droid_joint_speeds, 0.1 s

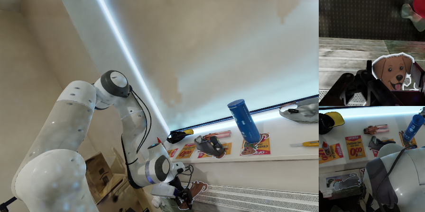R joints 16 43 -4 -147 -16 191 18, 364 97 -131, 0 -1 -100, -17 99 0, 61. Camera 44 -459 400, 64 77 -4, 67 -59 -45

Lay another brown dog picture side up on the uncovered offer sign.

[0.00, -0.91, 0.17, -0.46, 0.03, -0.46, 0.09, 0.76]
